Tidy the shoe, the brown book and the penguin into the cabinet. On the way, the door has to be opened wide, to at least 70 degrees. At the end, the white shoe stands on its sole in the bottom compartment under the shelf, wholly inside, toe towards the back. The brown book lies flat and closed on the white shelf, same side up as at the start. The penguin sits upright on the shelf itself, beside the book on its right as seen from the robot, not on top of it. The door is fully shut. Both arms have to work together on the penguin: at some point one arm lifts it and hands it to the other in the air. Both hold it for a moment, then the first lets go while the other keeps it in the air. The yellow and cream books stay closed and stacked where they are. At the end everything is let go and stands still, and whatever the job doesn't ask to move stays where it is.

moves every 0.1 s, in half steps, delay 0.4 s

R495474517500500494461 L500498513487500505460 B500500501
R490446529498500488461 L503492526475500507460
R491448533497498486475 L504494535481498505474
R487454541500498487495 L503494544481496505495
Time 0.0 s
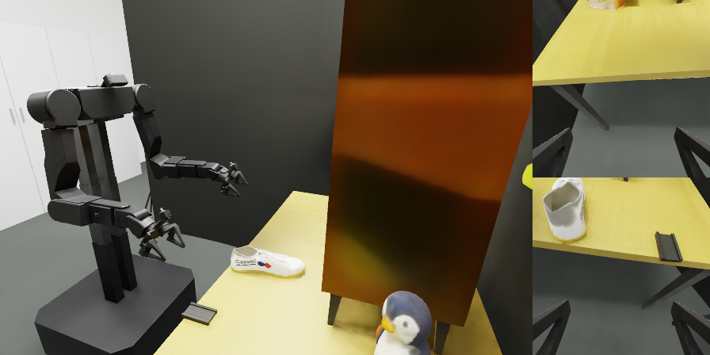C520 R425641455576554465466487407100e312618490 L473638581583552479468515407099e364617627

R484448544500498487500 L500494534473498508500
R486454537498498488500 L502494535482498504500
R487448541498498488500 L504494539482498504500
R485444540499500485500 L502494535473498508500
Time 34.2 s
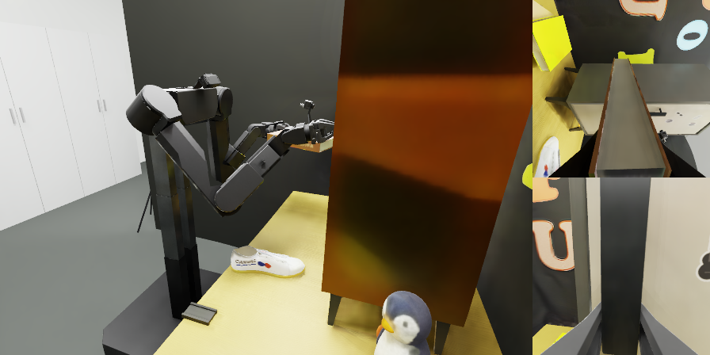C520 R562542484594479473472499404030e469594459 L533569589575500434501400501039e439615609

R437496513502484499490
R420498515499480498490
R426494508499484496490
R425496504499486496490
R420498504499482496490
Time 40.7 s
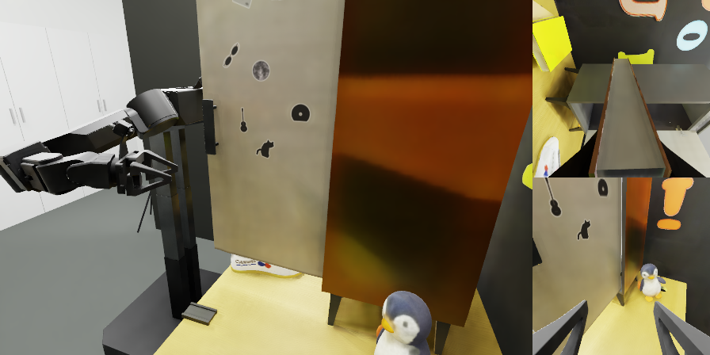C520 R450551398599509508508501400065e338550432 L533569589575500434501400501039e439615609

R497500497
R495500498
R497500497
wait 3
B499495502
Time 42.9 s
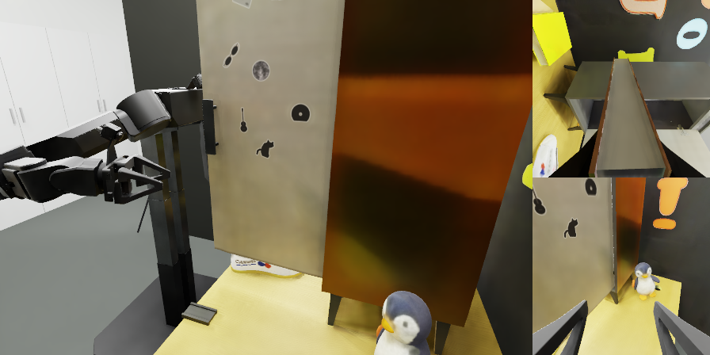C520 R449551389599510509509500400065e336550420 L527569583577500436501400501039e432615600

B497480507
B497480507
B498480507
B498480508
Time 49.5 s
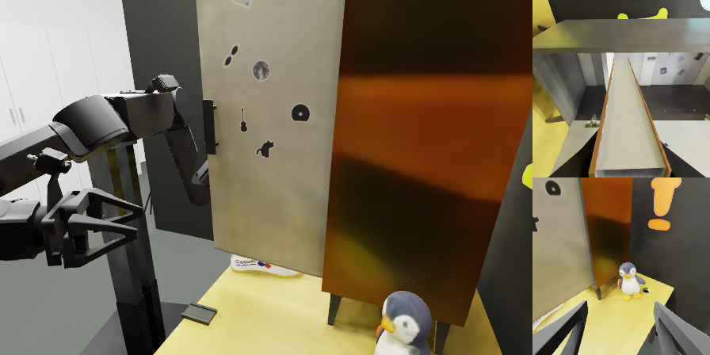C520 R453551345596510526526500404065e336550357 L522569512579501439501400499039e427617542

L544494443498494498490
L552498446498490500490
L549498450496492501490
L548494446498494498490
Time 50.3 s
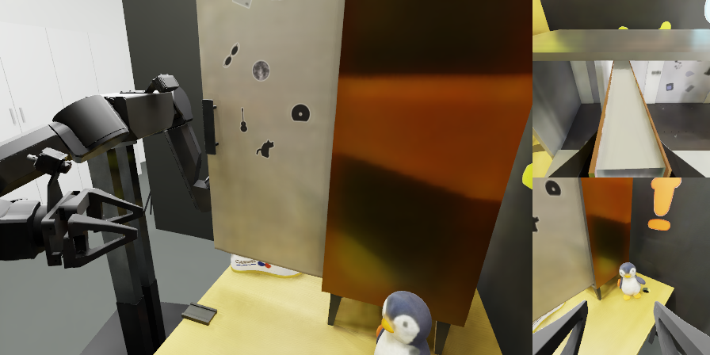C520 R453551345596510526526500404065e336550357 L540570495587501451501400500039e440616525

L557496451498492498490
L557496449498494500490e546476481
L555496449500496500490e547476491
L553496451502498498490
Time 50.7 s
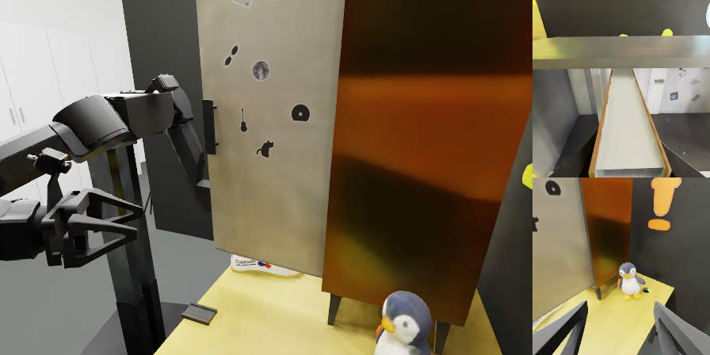C520 R453551345596510526526500404065e336550357 L550571489590500457500400500039e446614521

L534506469
L515514480
L500510484e500500510
L498508486e500500510
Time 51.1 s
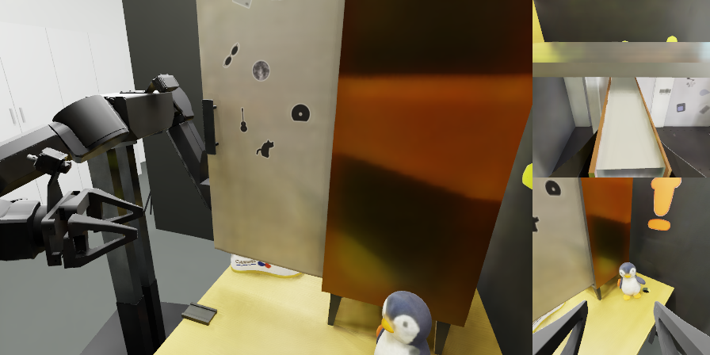C520 R453551345596510526526500404065e336550357 L561573481593501463501400500039e453611517

L494504487502504500524
L497504490500502500524
L497504490500502500521
L497512490
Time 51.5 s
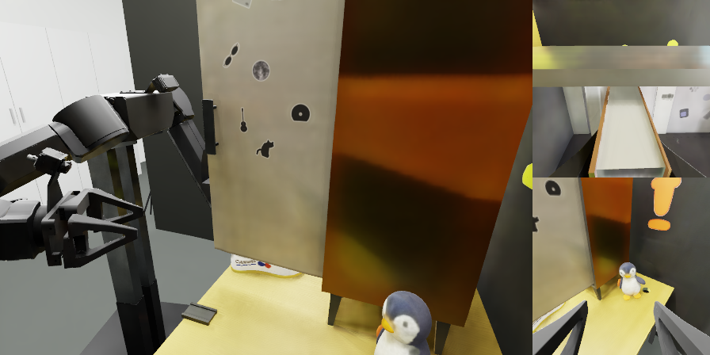C520 R453551345596510526526500404065e336550357 L565574480594500465500400500039e455610516

L497514490
L499512494
L499510496
L475510508
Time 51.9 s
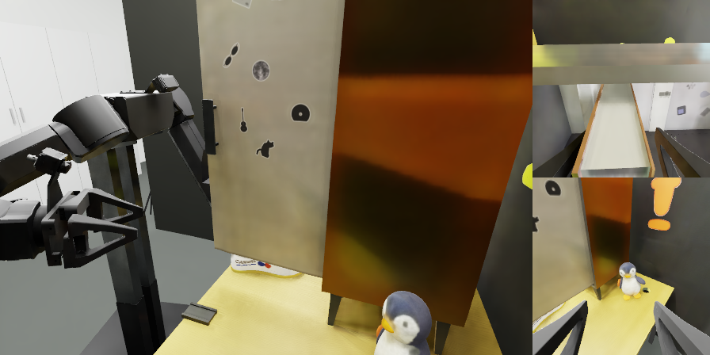C520 R453551345596510526526500404065e336550357 L564573480593498465498400500061e456609517

L450508518
L433504524
L433498526e451522536
L442490503e463514524
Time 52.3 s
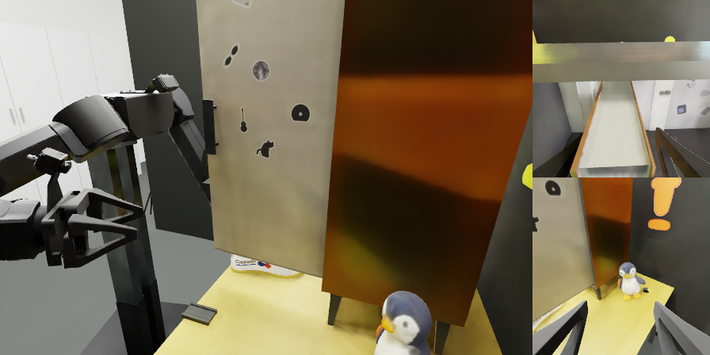C520 R453551345596510526526500404065e336550357 L564573479593498464498400500061e456609517

L448494478
L455498444500500500500
L459500429501500504500
L475498453500500502460e496500486
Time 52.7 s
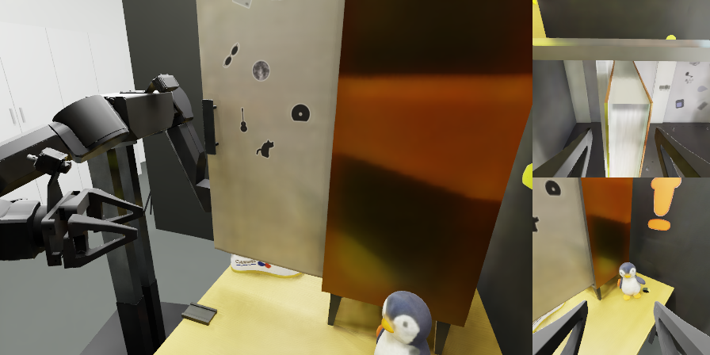C520 R453551345596510526526500404065e336550357 L554575481593500463501400502061e448613520

L488494486498500498460e501500508
L497500507502500500468
L500502510502498500488
L499498508
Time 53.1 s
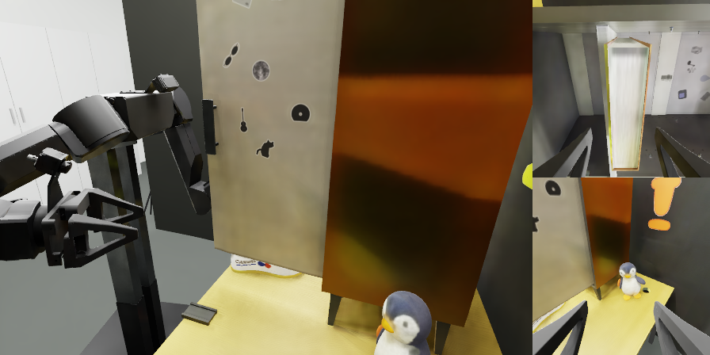C520 R453551345596510526526500404065e336550357 L545575472593501464501400500054e443615517

L499502508
L499502506
L521502495
L542500486
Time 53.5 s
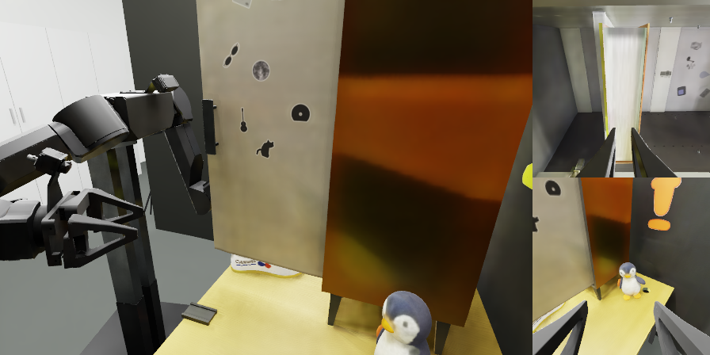C520 R453551345596510526526500404065e336550357 L544574471593501464500400500014e444615517

L559502477
L565500472e559472499
L559504475e555472504
L551506478
L542506482
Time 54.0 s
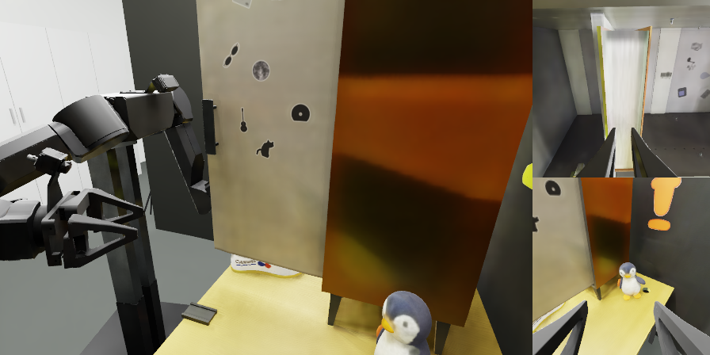C520 R453551345596510526526500404065e336550357 L548574470593500464499400499014e446614518

L526508484
L524506484e526484510
L522508485e527484516
L526506486
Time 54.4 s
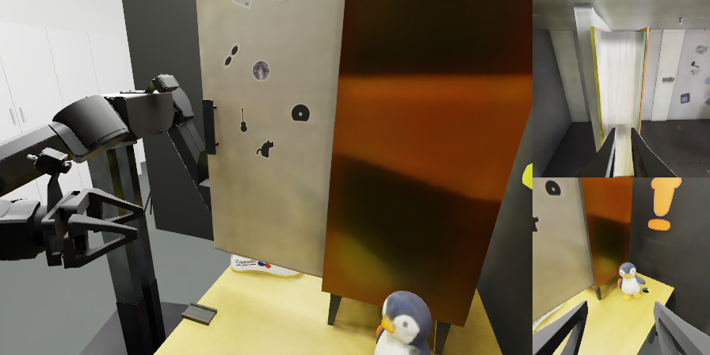C520 R453551345596510526526500404065e336550357 L557574467594499465499400500014e454610517

L523508489
L521508489
L520506487
L522506485e524484509
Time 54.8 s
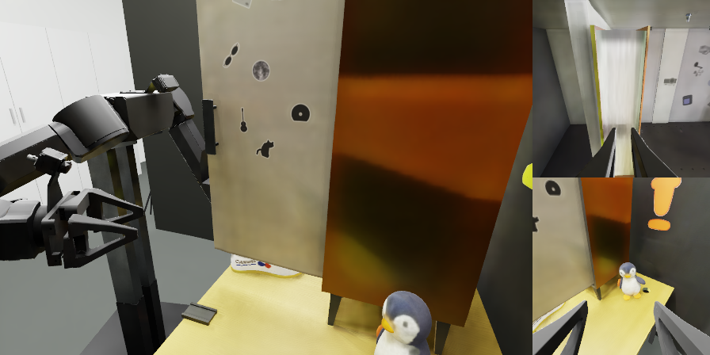C520 R453551345596510526526500404065e336550357 L561574466594499465499400500014e458608519

L516506487e520486509
L511508492
L508506497
L506506497
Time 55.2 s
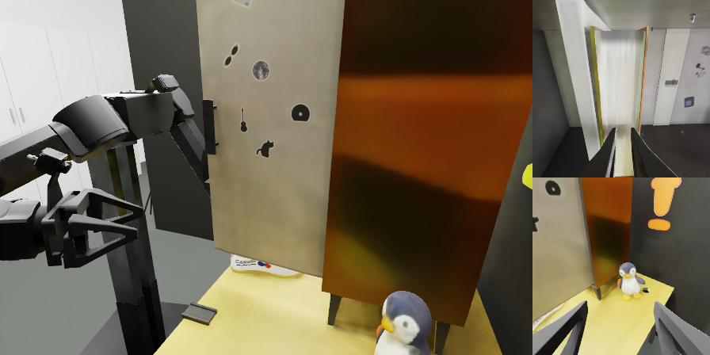C520 R453551345596510526526500404065e336550357 L564574465594499465499400501014e461607519

L506506497
L506506497
L506504497
L504504497
L502504498
hold
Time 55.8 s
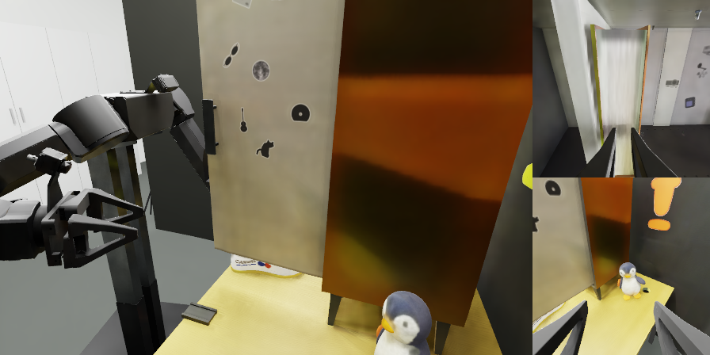C520 R453551345596510526526500404065e336550357 L565574464594499465499400501014e462605520

R515512508500502502536 L473502508
R532524513501506504536 L444500521
R541530528501502504522 L422490530
R531510530 L441482523497500494500
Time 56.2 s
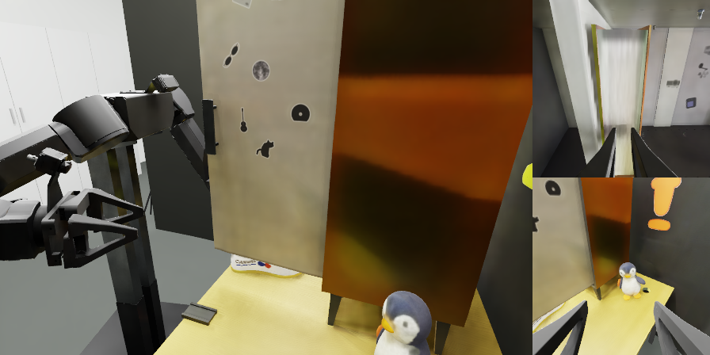C520 R453551345596510526526500404065e336550357 L565574464594500465500400500014e463605520

R532510527498498500500 L442478519499502494500
R539518520498502502500 L434480520503502493500
R545524532501500504500 L417486527503502493500
R532510527 L440494517
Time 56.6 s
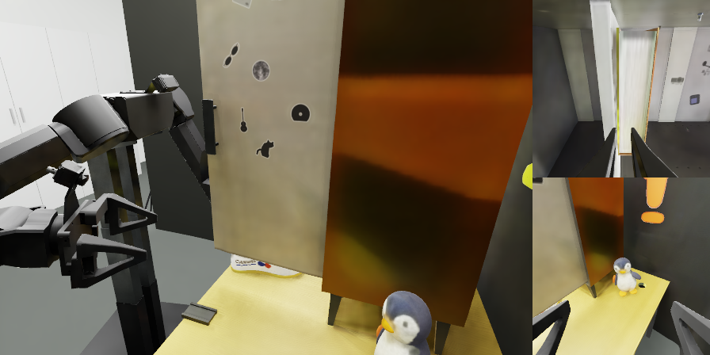C520 R457556344597513520520502402100e338551356 L558577466593503464503400498014e457609523

R535512529498496500500 L443494511511500492540
R544522526498502502500 L436500508523500492540
R545524532 L429506509521504495540
R548524539498498502500e546508473 L430514507523504494540
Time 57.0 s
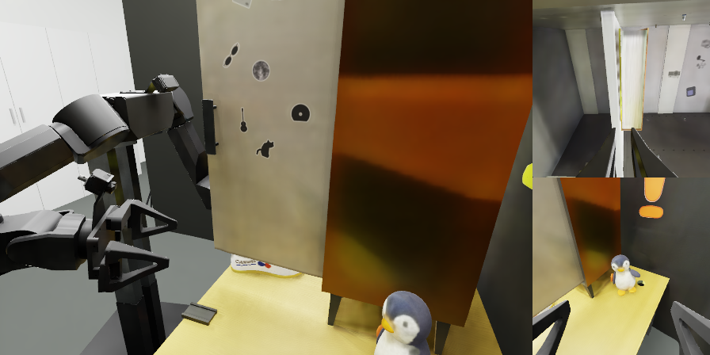C520 R464561347597515517517502401100e342551352 L547578470593504463503400496014e450612527

R557532532499504504500e556508469 L432512504529502492540
R544520534 L445506498519504493524
R542520536498498502500 L443508497519506495508
R551528527499504504500 L439514501527504494500
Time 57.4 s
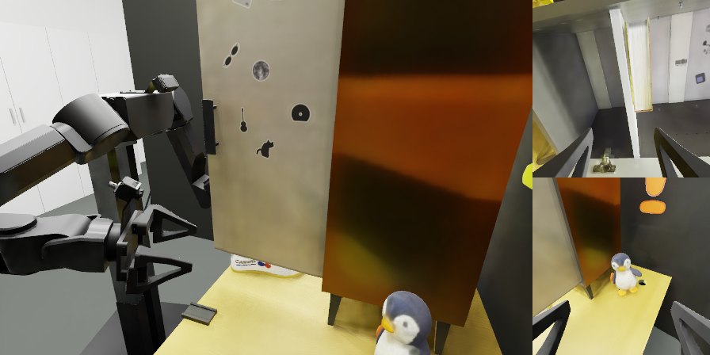C520 R472566351598517514514502401100e348552348 L536582472593508464501402481067e444614534

R542522534 L445506498519504495500
R543520532496498503500 L443510498517504495500
R553530526498506502500 L439510499525504494500
R541524530 L445512496520506497500
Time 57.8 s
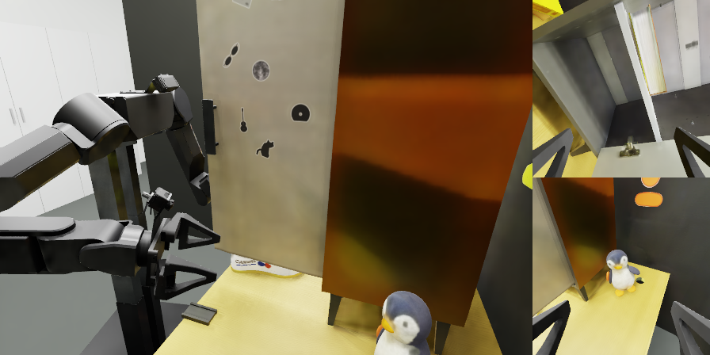C520 R481573354598520509508503400100e357553343 L527587472593514465499407462099e441613541

R541520528499500504500 L445506496518506495500
R550532521497506505500 L437512499525504494500
R542520524e545548505 L444510492518506497500
R541530520505504503500 L445512494518506497500e489500508
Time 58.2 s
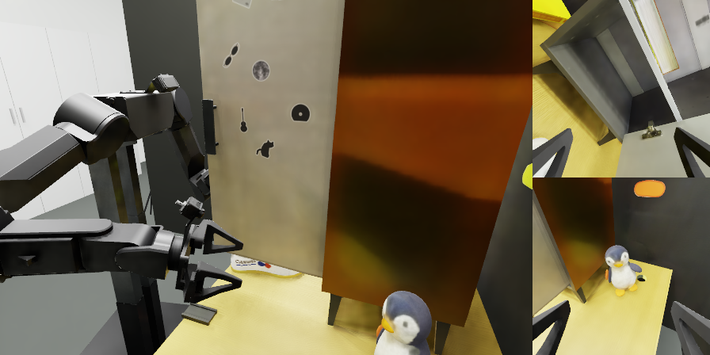C520 R489579358597522505505502400100e368553338 L518592473592519467498415447099e440612547

R549542519503508506500 L439514499525504494500
R543526518504506499500 L442516488516508500500
R543530518504506501500 L443514494518506499500
R551538517501508506500 L439514501526504496500
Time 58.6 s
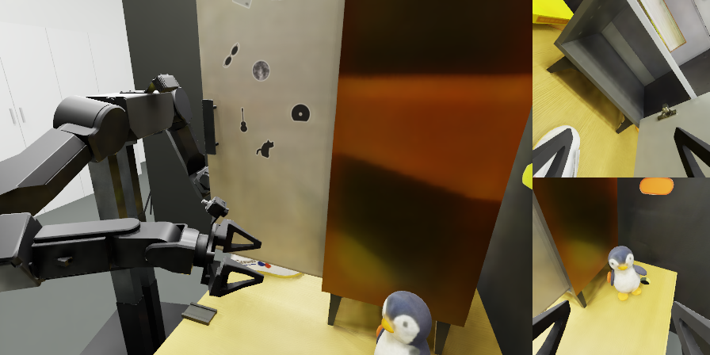C520 R498583364597525504504500400100e380560338 L509597473592523469496427432099e441611551

R545526520504504501500 L446508488516510498500
R545528518502504502500 L454502491516508496500e507500491
R556534510499506504500 L450506501523502495500e512502482
R551526515 L447514486516508502500
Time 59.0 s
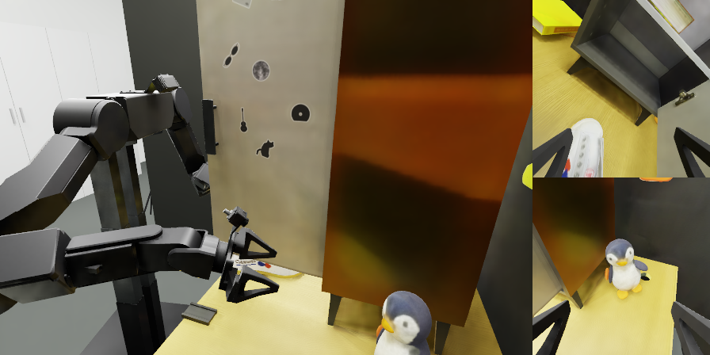C520 R506590367596527499499500400100e388570341 L499604474592529474495441419099e441610551

R546528513502502502500 L451510485518508497500
R552530507501504504500 L449512495525504494500
R544518508 L455512482518508497500
R542518508 L437554481522506513500
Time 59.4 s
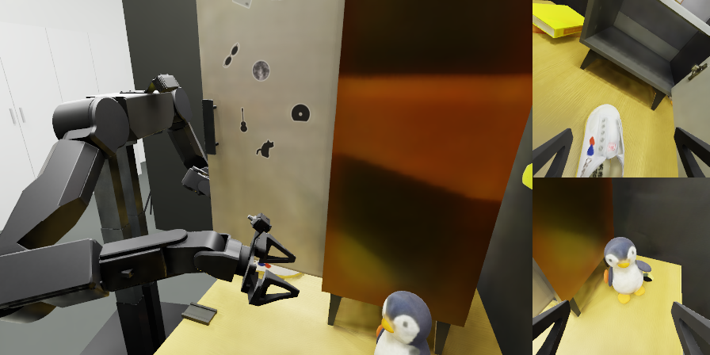C520 R516595370596529497496500400100e398579345 L488609474592533477493457410099e443610550

R547522503498502502500e540524524 L436540493531504502500
R541516504e536524523 L450544487520504509500e440520493
R538516509 L454546489521502503500
R540514500 L453544499520500501500
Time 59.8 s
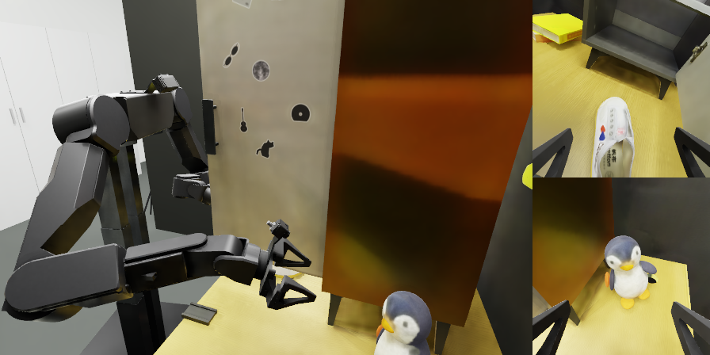C520 R524599371595530495495501400100e406583349 L481610475593531481490471405099e441612546

R544512500 L455550496521500503500e401514500
R547514503 L465554495516500502500e419510500
R551520503 L472564502509494505500
R542514500 L485550492507500503500
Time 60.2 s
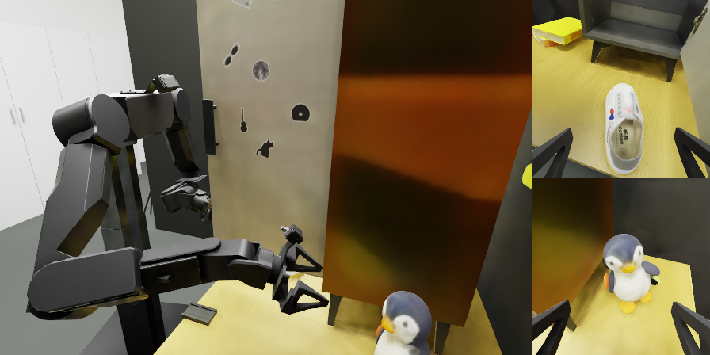C520 R531603371595532494494500400100e412586352 L471618473592535484487488402099e430615546

R540514500 L494544489e465502495
R541514502 L498546488e445502496
R543514502 L492550501499494504500
R529508506 L493532497
